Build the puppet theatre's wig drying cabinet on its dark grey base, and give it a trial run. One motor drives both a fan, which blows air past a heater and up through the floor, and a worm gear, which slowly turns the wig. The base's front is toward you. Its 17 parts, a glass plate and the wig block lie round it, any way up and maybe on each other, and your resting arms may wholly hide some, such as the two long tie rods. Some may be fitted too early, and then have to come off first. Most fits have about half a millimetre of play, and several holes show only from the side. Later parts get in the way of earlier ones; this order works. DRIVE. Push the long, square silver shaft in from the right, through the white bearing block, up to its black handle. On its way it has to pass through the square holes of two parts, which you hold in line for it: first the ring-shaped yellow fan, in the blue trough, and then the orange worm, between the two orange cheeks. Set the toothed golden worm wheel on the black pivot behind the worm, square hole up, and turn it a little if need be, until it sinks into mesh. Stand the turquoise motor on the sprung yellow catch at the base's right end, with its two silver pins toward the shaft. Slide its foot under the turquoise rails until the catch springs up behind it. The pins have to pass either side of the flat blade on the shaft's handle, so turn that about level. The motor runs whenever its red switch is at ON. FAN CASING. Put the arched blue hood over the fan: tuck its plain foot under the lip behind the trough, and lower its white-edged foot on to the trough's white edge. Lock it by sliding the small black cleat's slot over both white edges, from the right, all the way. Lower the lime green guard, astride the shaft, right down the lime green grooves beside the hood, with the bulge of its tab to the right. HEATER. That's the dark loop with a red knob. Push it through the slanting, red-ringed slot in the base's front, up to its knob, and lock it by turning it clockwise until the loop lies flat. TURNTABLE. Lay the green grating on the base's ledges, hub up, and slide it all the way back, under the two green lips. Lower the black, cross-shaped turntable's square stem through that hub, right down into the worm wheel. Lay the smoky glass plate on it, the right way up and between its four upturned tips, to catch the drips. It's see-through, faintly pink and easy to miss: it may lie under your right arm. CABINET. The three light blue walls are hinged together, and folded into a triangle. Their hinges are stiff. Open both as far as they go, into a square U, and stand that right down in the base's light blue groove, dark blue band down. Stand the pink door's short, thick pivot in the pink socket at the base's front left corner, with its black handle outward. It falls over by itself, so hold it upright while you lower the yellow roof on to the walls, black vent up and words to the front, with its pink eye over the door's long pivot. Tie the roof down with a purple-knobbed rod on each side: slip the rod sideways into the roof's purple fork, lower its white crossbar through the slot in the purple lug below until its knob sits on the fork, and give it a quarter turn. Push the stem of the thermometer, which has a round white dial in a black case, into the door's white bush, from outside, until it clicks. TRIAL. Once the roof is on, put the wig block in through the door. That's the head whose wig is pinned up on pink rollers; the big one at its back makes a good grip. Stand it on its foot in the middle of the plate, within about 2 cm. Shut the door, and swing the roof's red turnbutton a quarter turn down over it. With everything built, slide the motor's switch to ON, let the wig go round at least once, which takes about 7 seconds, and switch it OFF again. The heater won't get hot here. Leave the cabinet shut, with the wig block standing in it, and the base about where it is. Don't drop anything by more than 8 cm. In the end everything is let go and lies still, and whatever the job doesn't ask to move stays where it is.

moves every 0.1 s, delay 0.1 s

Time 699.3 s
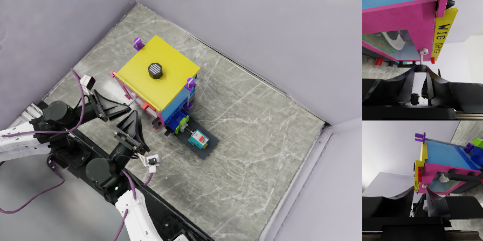C575 R472651290557501582513599490035 L459661300589506545511401490034

L500492508
L500492508
L500492508
L500492508
R503500504 L500492508
R506501508501500501500 L500492508
R506501508 L500492508
R505501509 L500492508
R502501509 L500492508
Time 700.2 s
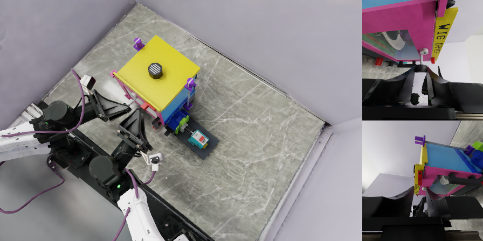C575 R474651292558501581513599490035 L459661300589506545511401490034

R502501510 L500492508
R501501508 L500492508
R500501509 L500492508
R499502509 L500492508
R501501511 L500492508
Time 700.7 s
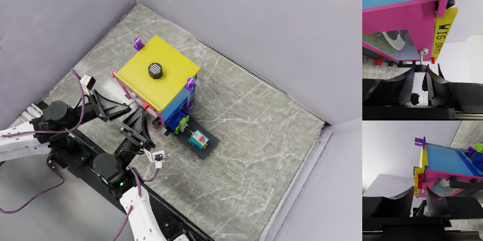C575 R477651294558501581513599490035 L459661300589506545511401490034

R500502511501499502500 L500492508
R498502509 L500492508
R495502508 L500492508
R494502507 L500492508
R494502506 L500492508
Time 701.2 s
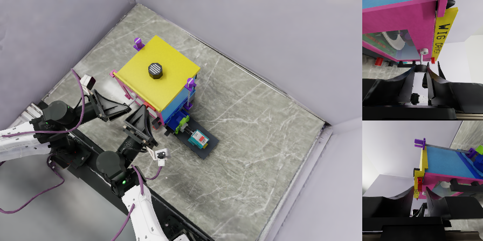C575 R478651295558501582512599490035 L459661300589506545511401490034

R495502506 L500492508
R495502506 L500492508
R495501505 L500492508
R497499504 L500492508
R499498502 L500492508
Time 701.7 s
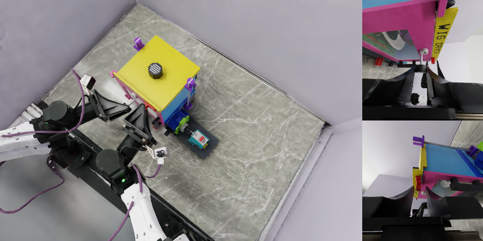C575 R477652296557501582512599490035 L459661300589506545511401490034

R500499500 L500492508
R500500500 L500492508
R500501500499501499472 L500492508
R500501500500501499472 L500492508
R500500500500500499480 L500492508
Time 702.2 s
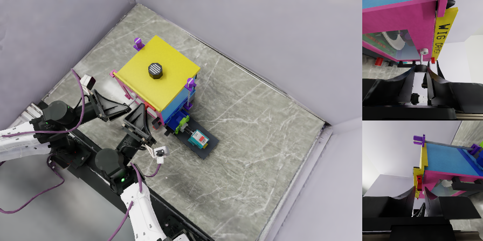C575 R477651297557501582511599491020 L459661300589506545511401490034

R500500500500500499495 L500492508
R500500500500500499495 L500492508
R500501500500500499494 L500492508
L500492508
L500492508
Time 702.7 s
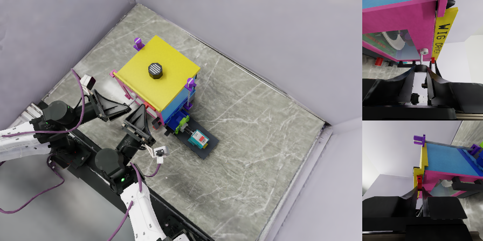C575 R477651297557501582511599491013 L459661300589506545511401490034

L500492508
L500492508
L500492508
L500492508
L500492508
L500492508
R501502499496500494490 L500492508
R501503499491500488490 L500492508
R501504499487500482490 L500492508
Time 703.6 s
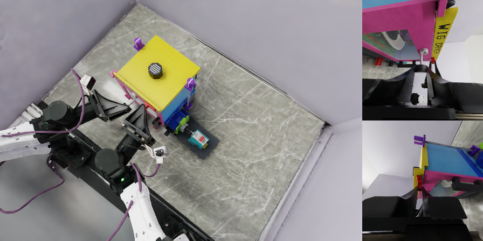C575 R477651297558501582514599489013 L459661300589506545511401490034

R501505498485500478490 L500492508
R502505498483500475490 L500492508
R502505498481500474490 L500492508
R503505498481501473490 L500492508
R503505498481501473490 L500492508
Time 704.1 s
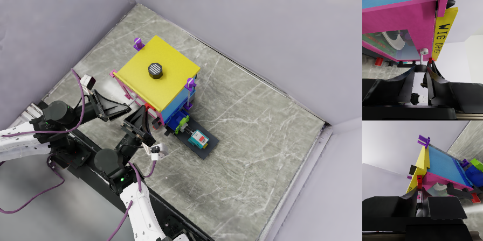C575 R477652296558500582533591476013 L459661300589506545511401490034

R503505497481500473490 L500492508
R503504497481500474490 L500492508
R503504497481500474490 L500492508
R503504497481501473490 L500492508
R504503497481501473490 L500492508
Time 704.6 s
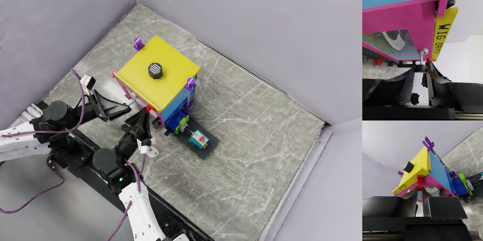C575 R478654296558501582557572459013 L459661300589506545511401490034

R504503497481501473490 L500492508
R505503497481500474490 L500492508
R504502496481500474490 L500492508
R504502496481500474490 L500492508
R504502496481500473490 L500492508
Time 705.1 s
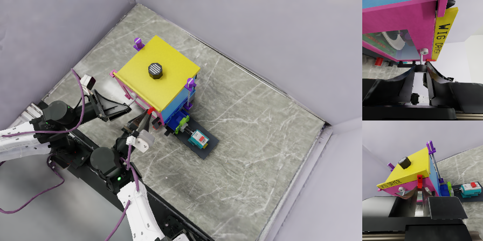C575 R479655295559501581573543447013 L459661300589506545511401490034

R505501496482500475490 L500492508
R505501497483501476490 L500492508
R504500497485500480490 L500492508
R503500497487500482490 L500492508
R502500498491500488490 L500492508
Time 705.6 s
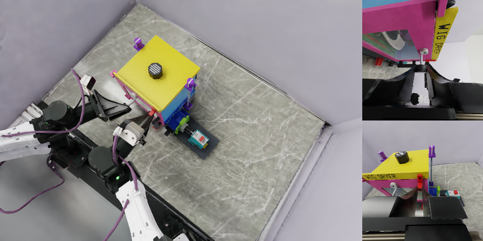C575 R480656294559500581580509441014 L459661300589506545511401490034

R501500499494500492490 L500492508
R501500499496500495490 L500492508
R501500500498500497490 L500492508
R501500500 L500492508
R501500500 L500492508
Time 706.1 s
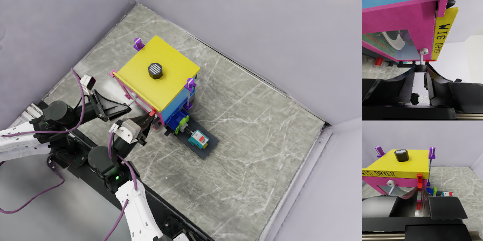C575 R480656293559500581581500441014 L459661300589506545511401490034

L500492508
L500492508
R500500500499500499521 L500496504500499500490
R500500500500500500521 L500500500500500500490
R500500500501500500519
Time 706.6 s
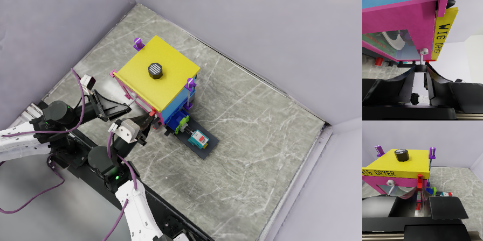C575 R480656293559500581581497441023 L459661300589506545511401490034

R500499500502500502500
R499499500503500503500 L498500499
R500498500503500504500 L497500498
R497498494503500504500 L495500497
R495499488503500503500 L495501497
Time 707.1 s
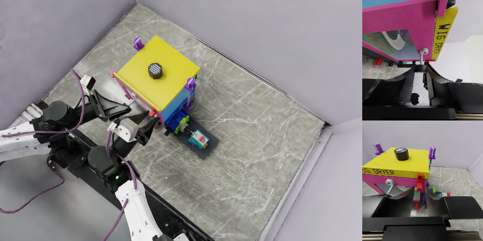C575 R480656293559500581581495441033 L459661300589505545511401490034

R496499488502500503500 L496501498
R497499484502500502500 L497504498
R497499481 L497506499499499503490
R497499480 L497505499499499503490
R499496483502501502500 L498504499
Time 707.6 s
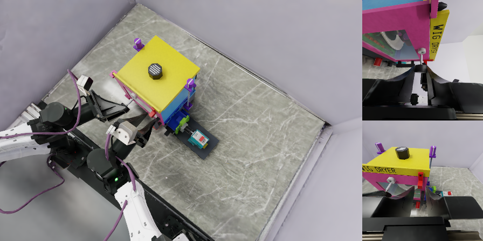C575 R479657291558500581581496442033 L458659300589503546509401489034

R500495483502502502500 L498505500499500503490
R501496483 L499505500499500503490
R500497481 L498504500499500503490
R500497481 L498502500
R501496483 L498502500
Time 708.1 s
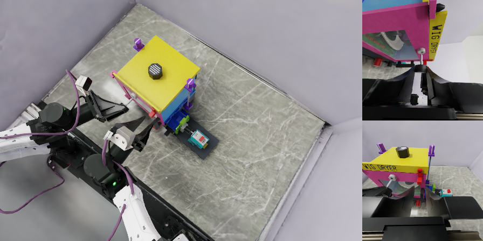C575 R477657288559500581581498441033 L457659300588503547509401489034

R502497487 L499502500
R503497489
R503498490
R503498490
R502498491
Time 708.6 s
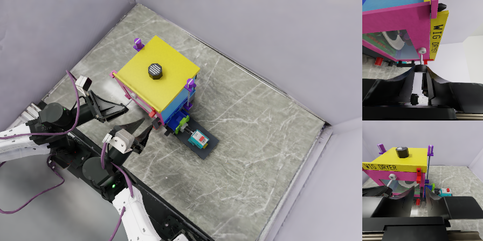C575 R477656287559500581581499441033 L457660300588505547511401490034

R502498492 L500498500
R501498495 L500495500
R501500498 L500494500
L500493500
L500494500
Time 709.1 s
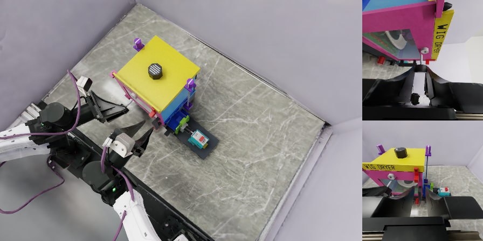C575 R478655284560500580580499440033 L457661300588507546513401491034

L500497500
hold
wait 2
L500499500
L500498501
L500498501
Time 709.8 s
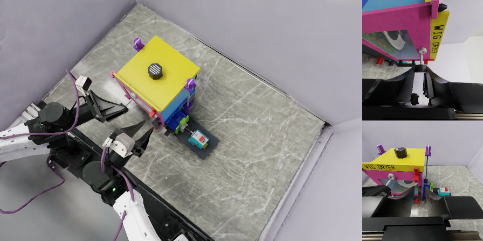C575 R478655284560500580580499440033 L457660300588506547512401490034

L501497501
L501498501
L501498501
L501498501
hold
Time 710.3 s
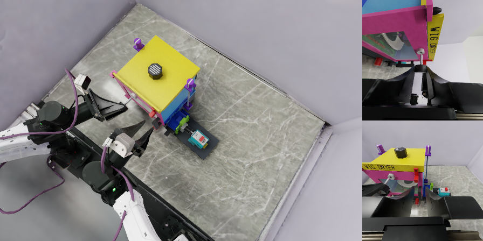C575 R478655284560500580580499440033 L457658300588505547511401490034

hold
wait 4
L501502500
L501502500
L501502500
hold
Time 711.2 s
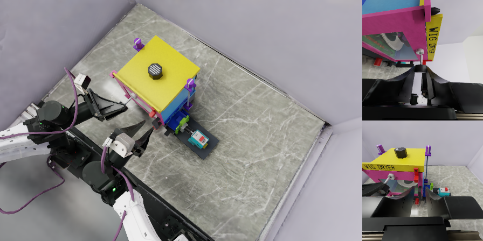C575 R478655284560500580580499440033 L457658301588505546511401490034

L500501500
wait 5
L501501500
L501502500
L501502500
L500502500
L500502500
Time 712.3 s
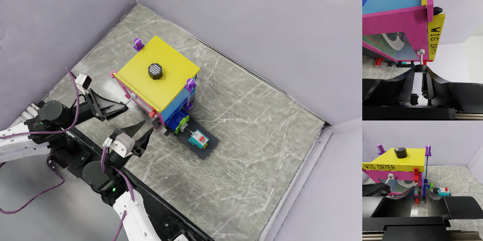C575 R478655284560500580580499440033 L457658301588506546511401490034

L500502501
L501503501
L501503502
L501503503
L501502503
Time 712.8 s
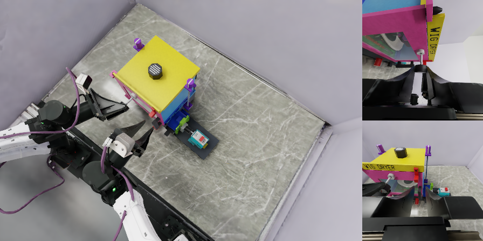C575 R478656284560500580580499440033 L458658301589505546511401490034

L501501503
L502500503
L502500503
L501499503
L501498503
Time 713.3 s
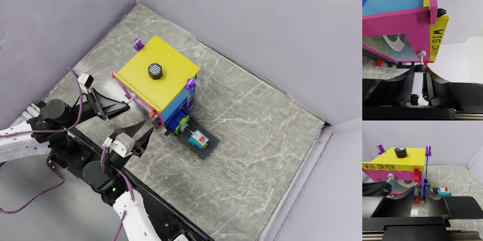C575 R478656284560500580580499440033 L459659302588506546512401490034

L501498502
L500498502
L500499501
hold
hold
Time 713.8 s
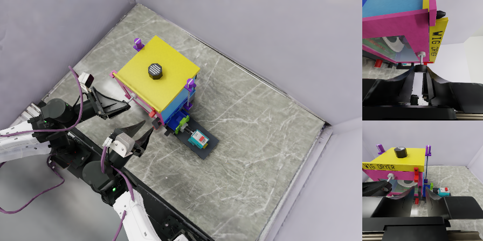C575 R478656284560500580580499440033 L459659302588505546511401490034

L501498502500499499490
L501497504501498499490
L502496506
L502495507501497498490
L502494508501497498490
L502494508501497498490
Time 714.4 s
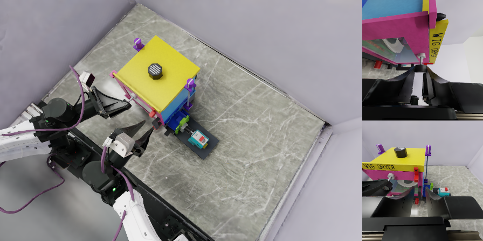C575 R478656284560500580580499440033 L460659303588505547511401490034

L503493509501497498490
L504493509501498498490
L504492510501498498490
L504492509501498498490
L504492509501498498490
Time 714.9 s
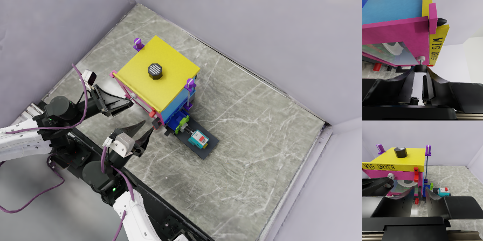C575 R478656284560500580580499440033 L461659305588504547510401489034

L504492509501498498490
L502492510501497498490
L501490510501496497490
L499488511501495497490
L499486513501494496490
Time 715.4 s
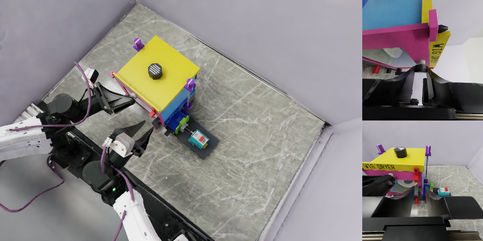C575 R478656284560500580580499440033 L463659307588504548510401489034

L498486512501494496490
L498486511501494496490
L498487510501494496490
L497487510501494496490
L497487510501494496490
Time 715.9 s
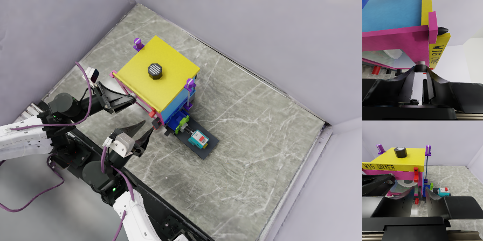C575 R478656284560500580580499440033 L463659308588504548510401489034

L497487510501494496490
L497487509501495497490
L498488508501495497490
L498488508501495497490
L498489507501496496490
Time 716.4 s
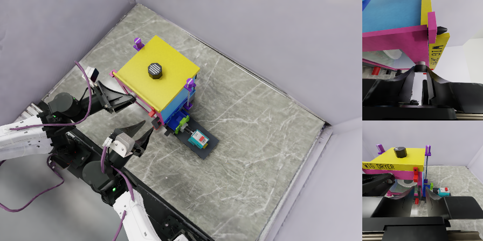C575 R478656284560500580580499440033 L463658308587504549510401489034

L497489507501496496490
L497490506501496497490
L498492504501497497490
L499494502501499498490
L500496500500500498490
L501499498500501499490
L502501496500502500490
L502503495500503500490
L502503495500503500490
L502503495500503500490
L502503495500503500490
L502503495499503500490
L502503495500503500490
L502502495500503500490
L502503495500503500490
L502503495500503500490
R508501490497498500500 L502503495500503500490
R516502480494497499500 L502503495500503500490
R527504472489497500500 L502502495500503500490
R536505467485497502500 L502503495500503500490
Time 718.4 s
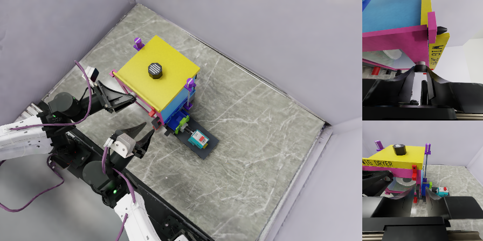C575 R479656282558502581581496442033 L463658308587504549511401489034

R531508475486498502500 L502503495500503500490
R533520483482499504500 L502503495500503500490
R534527490478499506500 L502503495500503500490
R536527496476500511500 L502503495500503500490
R537522496477501515500 L502503495500503500490
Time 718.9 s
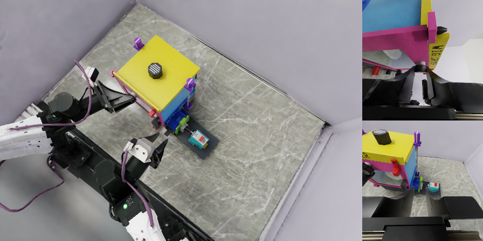C575 R491660275556520580583489445033 L463658308587504549511401489034

R534520497478501517500 L502503495500503500490
R532521496478500517500 L502503495500503500490
R530524497477500517500 L502503495500503500490
R528526499478500518500 L502503495500503500490
R526531501478501518500 L502503495500503500490
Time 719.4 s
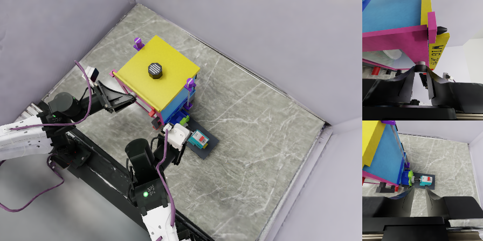C575 R506666275554547570582490443033 L463658308587504549511401489034

R525536501479501519500 L502503495499503500490
R522537502481502519500 L502503495500503500490
R518535503485503518500 L502503495500503500490
R511527504489502515500 L502503495500503500490
R507521505493502512500 L502503495500503500490
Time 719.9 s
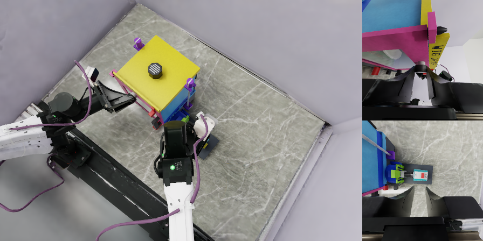C575 R519681276544576548580492440033 L463658308587504549511401489034

R506515506496503510500 L502503495500503500490
R507511506498504509500 L502503495500503500490
R507509506499504507500 L502503495500503500490
R507505505499504505500 L502503495500503500490
R505503506500503504500 L502503495500503500490
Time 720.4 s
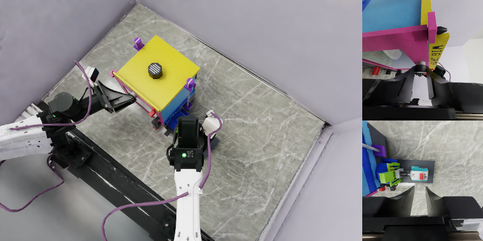C575 R521689276536584540578496438033 L463658308587504549511401489034

R505502506500503504500 L502503495500503500490
R507503505500503504500 L502503495500503500490
R508503505500503504500 L502503495499503500490
R507503505500503503500 L502503495500503500490
R505500505501502502500 L502503495500503500490
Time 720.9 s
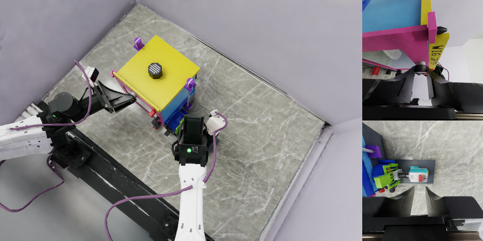C575 R522692277533587537577498436033 L463658308587504549511401489034

R503498504 L502503495500503500490
R503496504 L502503495500503500490
R503495504 L502503495500503500490
R504495504 L502503495500503500490
R504495504 L502503495500503500490
R504495504 L502503495500503500490
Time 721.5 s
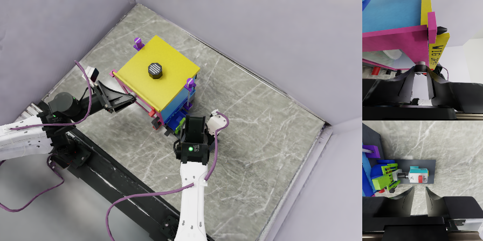C575 R523693277531588536577499436033 L463658308587504549510401489034

R502496503 L502503495500503500490
R501498502 L502503495500503500490
L502503495500503500490
L502503495499503500490
L502503495500503500525
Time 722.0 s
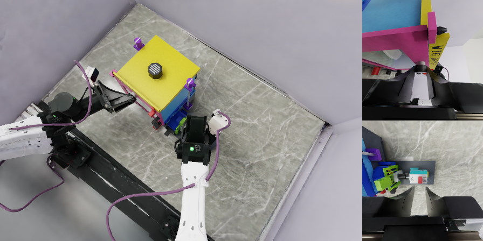C575 R524692278532588536576500435033 L463658308587504549510401489034

L502503495500503500525
L502503494499504501521
L504513487498508504500
L505514486497508505500
L504514487497508505500
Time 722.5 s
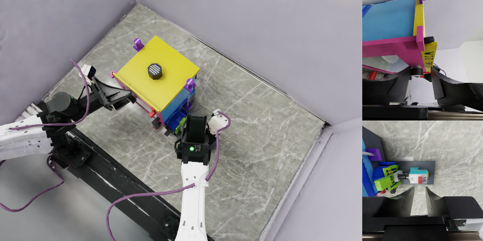C575 R524692278532588536576500435033 L463655311585500553507401488058

L504514488497507504500
L503513490497506504500
L502512492498505504500
L497512493498503504500
L493510493498501503500
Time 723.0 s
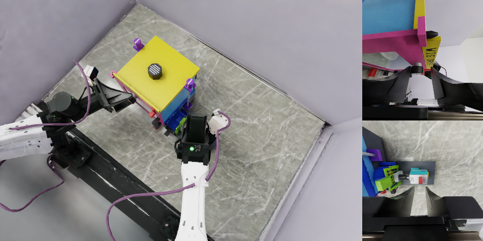C575 R524692278532587537576500435033 L464656308587501548507401488058

L489507493
L486507493
L485510494499498503500
L485511493499499503500
L487511494499498503500
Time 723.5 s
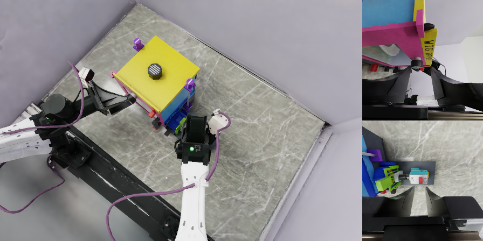C575 R524692278532587537576500435033 L460655305588502547508401489058

L489511496499498502500
L490515497498498504500
L491519498498498505500
L491519498498498505500
L492518498498498504500
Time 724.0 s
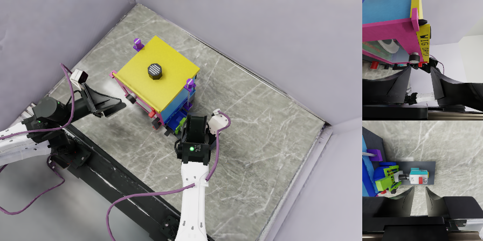C575 R524692278532587537576500435033 L456653303589500546506401488058

L495518500498498504500
L497518501498498504500
L499516502498498504500
L499517503498498504500
L499516503498498504500
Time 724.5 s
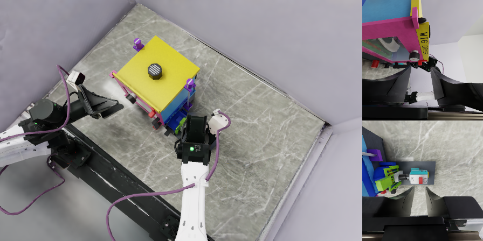C575 R524692278532587537576500435033 L454653302589499546506401487058

L499515503498498504500
L499513502499498503500
L499508502
L500504502
hold
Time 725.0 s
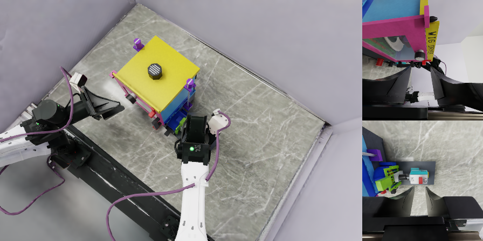C575 R524692278532587537576500435033 L454657302588503547509401489058

L500498501
L500498501
L500498500
L500498500
L500498500
L500498500
hold
L500498500
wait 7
R502504502
R503509504
R503508504
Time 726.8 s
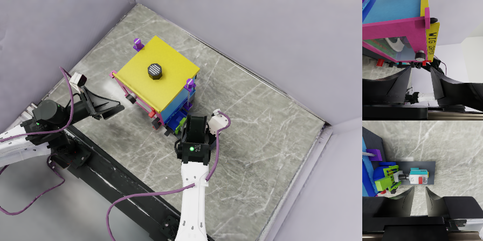C575 R524692278532587537576500435033 L454657302588503548509401489058

R504511505
R503512506
R504515506
R503516506
R503517506
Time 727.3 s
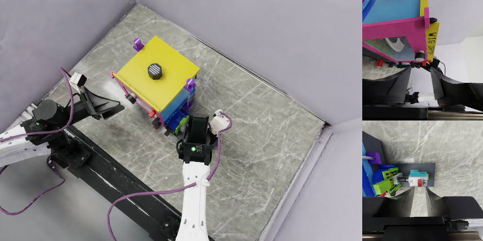C575 R525694279532587538575501434033 L454657302588503548509401489058

R503517506
R502516505
R501513504
R500511503
R499509503
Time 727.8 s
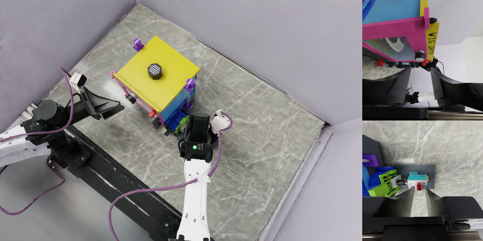C575 R526697280533587538575501433033 L454657302588503548509401489058

R499509502
R499509502497499500500
R499509502497498501500
R499508501
R499502502
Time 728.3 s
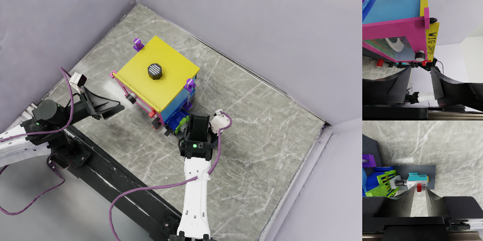C575 R526698280533587537575500434033 L454657302588503548509401489058

R499498502
R499497503
R499497503
R499497503
R499497502
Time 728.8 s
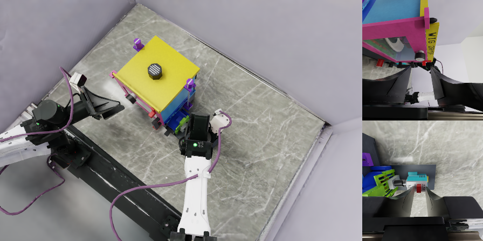C575 R526700280532588536576499435033 L454657302588503548509401489058

R500497502
R500497502
R500497502
R500497502
hold
